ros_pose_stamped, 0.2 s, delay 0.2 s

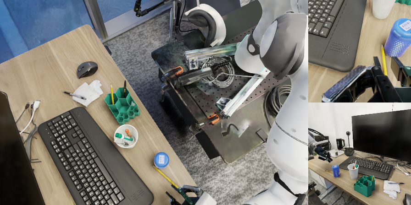R 568 295 113, 24 -72 -65, -93 -35 4, 26. Camera 607 241 863, -17 -32 -93, -88 48 0
pose: {position: {x: 0.5681, y: 0.2955, z: 0.1132}, orientation: {x: 0.752, y: -0.509, z: 0.335, w: 0.254}}
gripper: {position: 0.0255}

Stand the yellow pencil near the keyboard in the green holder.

pose: {position: {x: 0.5198, y: 0.3318, z: 0.0695}, orientation: {x: 0.788, y: -0.537, z: 0.249, w: 0.170}}
gripper: {position: 0.0250}
